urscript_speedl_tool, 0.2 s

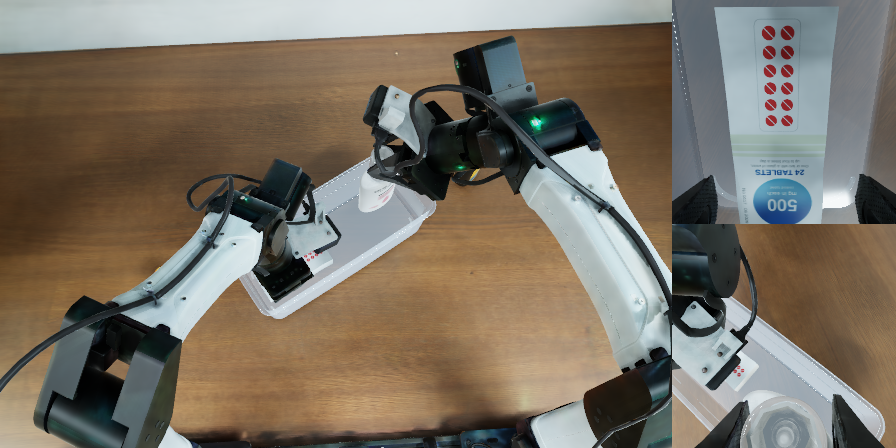R 57 639 330, -68 70 20, 28 0 96, 35. L -84 838 243, 9 99 6, 55 0 -83, 63. Camera 893, 0 93 36, 100 0 0

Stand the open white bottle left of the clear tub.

speedl(in_tool([0.000, 0.000, 0.000, 0.00, 0.00, 0.00]), a=5) # right
rq_move(175) # right
speedl(in_tool([0.024, -0.001, -0.103, 0.02, 0.71, -0.03]), a=5) # left
rq_move(90) # left
